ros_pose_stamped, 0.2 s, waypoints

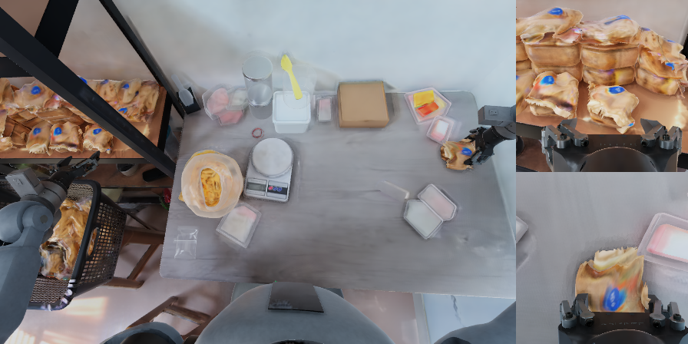R 514 -575 13, -1 1 -100, 98 -18 -1, 69. L 456 644 171, 80 16 -58, 19 -98 0, 91. Camera 155 11 873, 33 11 -94, 4 -99 -10
right_pose: {position: {x: 0.5144, y: -0.5749, z: 0.0128}, orientation: {x: -0.769, y: -0.639, z: 0.000, w: 0.007}}
right_gripper: {position: 0.0689}
left_pose: {position: {x: 0.4556, y: 0.6439, z: 0.1712}, orientation: {x: -0.883, y: -0.085, z: -0.458, w: 0.046}}
left_gripper: {position: 0.0912}

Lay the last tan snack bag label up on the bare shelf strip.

right_pose: {position: {x: 0.5144, y: -0.5749, z: 0.0128}, orientation: {x: -0.770, y: -0.638, z: 0.001, w: 0.006}}
right_gripper: {position: 0.0277}
left_pose: {position: {x: 0.4559, y: 0.6427, z: 0.1722}, orientation: {x: -0.883, y: -0.084, z: -0.460, w: 0.045}}
left_gripper: {position: 0.0914}
